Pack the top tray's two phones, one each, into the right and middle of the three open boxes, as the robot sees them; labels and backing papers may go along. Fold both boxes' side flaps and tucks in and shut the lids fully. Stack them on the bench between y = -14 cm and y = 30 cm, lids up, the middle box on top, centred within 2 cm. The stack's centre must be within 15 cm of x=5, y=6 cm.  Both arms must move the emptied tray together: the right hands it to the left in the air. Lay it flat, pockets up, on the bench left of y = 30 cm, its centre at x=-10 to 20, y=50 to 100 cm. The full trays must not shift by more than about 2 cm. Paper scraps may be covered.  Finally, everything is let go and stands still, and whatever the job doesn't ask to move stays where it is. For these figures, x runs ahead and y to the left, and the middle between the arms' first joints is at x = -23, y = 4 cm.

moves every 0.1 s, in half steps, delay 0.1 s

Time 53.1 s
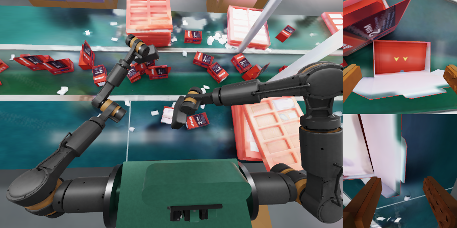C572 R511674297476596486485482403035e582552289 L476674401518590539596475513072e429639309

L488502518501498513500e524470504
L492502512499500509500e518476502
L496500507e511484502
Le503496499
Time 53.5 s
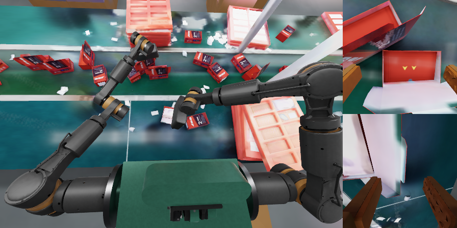C572 R511674297476596486485482403035e582552289 L473675404510591540597483515072e434634309

hold
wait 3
R499512497
R499522497
R500526496
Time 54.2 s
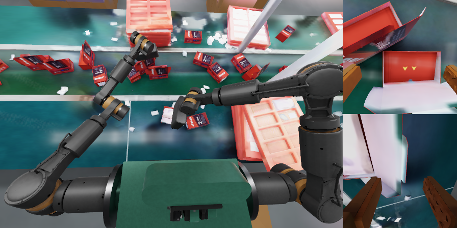C572 R510675297475596487485483403035e581553290 L473675405510591540597483515072e434633309

R499526494
R499526494499502497500
R500526496
R500516496500500500465e503512514
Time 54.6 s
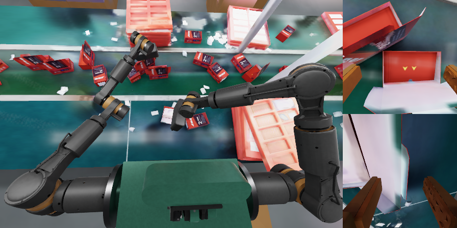C572 R510681296477596487484482403035e578556291 L473675405510591540597483515072e434633309

R501504498500500500465e510508511
R499500497499500502475
R500500500500500500487
hold
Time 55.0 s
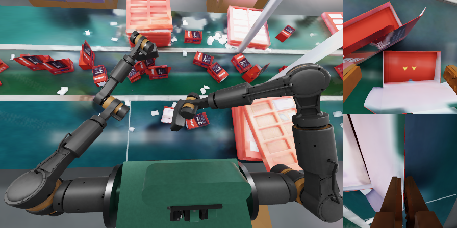C572 R511682296476596487483483403001e579557292 L473675405510591540597483515072e434633309

hold
hold
hold
R500500500491500503500
R499500502481500504500
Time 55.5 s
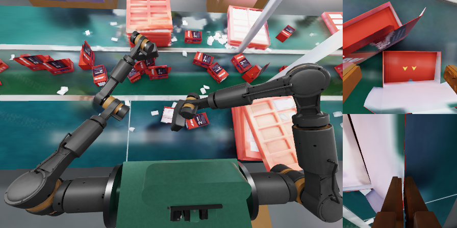C572 R511682296476596485483481403001e580558294 L473675405510591540597483515072e434633309

R500500504473500504500
R498502503468500505500
R498502503467502507500
R498502506467502507500
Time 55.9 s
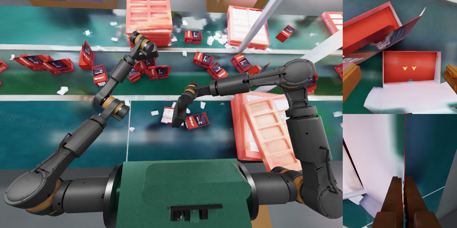C572 R511682296474590465485461409001e588571305 L473675405510591540597483515072e434633309

R500504504465502506500
R498504503465502506500 Le512502496
R498504503467500507500 Le512502496
R497504505467502507500 L504500498
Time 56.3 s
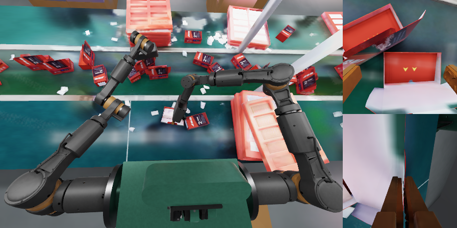C572 R511682296470576443487437423001e594588314 L473674405510591540597483515072e435633309

R498502503465502506500
R498504503467500507500
R496506502472502506500 L499512494500500504485
R496504502479502503500 L498522489499500509485
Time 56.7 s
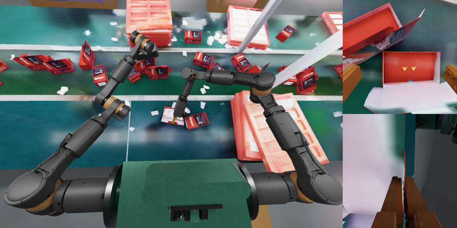C572 R511682297467558426490419442001e594604317 L473675405509591540598484515068e436634309

R499502502489500502499 L501518491498500506493
R497502501504500500514 L501518491500500504483
R498500499517500499514 L499522487500500507484
R501498498514500497508e502460497 L499518490500500504492
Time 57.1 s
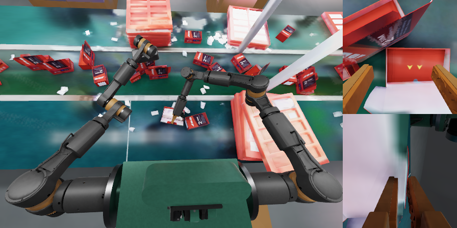C572 R510683297465555424491417444011e593608317 L473679402505592539598489515048e437636308

R503498499518500495524e500450496 L501518491500500504482
R502500501529500495523 L500522488498500506483
R504496498521498497514 L501518491498500503492
R504496498519498496525 L500514488500500504487
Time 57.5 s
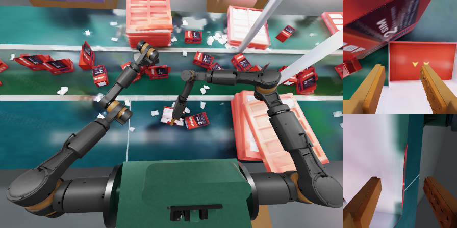C572 R510682297467568434489428432036e594596316 L473683400501592538599492515030e437640307

R500498500528500494523 L500516481500500504488
R503498499521498497514 L501514487499500502495
R502498501521498497513 L501508484
R501504506528500494511 L504506476
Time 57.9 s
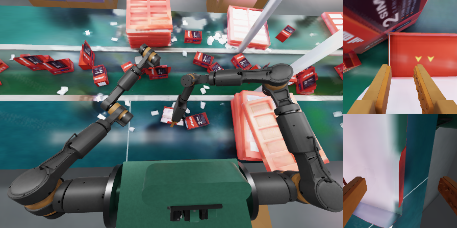C572 R510683297469579447486441420064e593585313 L473686397499593538599495515019e438643305

R502502504521498497500e497466486 L502506482501500503500e510524488
R504504505521498497500e495468485 L502506482e511524486
R502510508527500496500 L506504476
R503506507519500496500 L503504481
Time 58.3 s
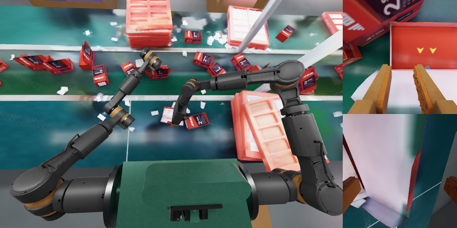C572 R510684298471588462485457411071e591576309 L473687393498592538599496515018e438649303

R503506507521498497500 L503504481
R502510511529498495500 L505504474
R503506507520500494500 L502502482
R504506505519500496500 L500504481
